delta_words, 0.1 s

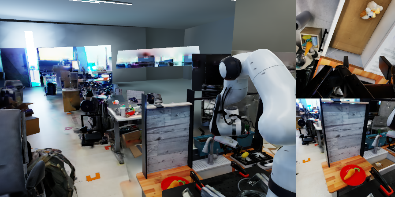R 541 625 1098, 15 97 18, -68 -3 73, 55. Camera 763, 0 22 98, 100 0 0

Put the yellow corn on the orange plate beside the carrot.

R right 34 down 17 away 21 tipnear 2 close 1
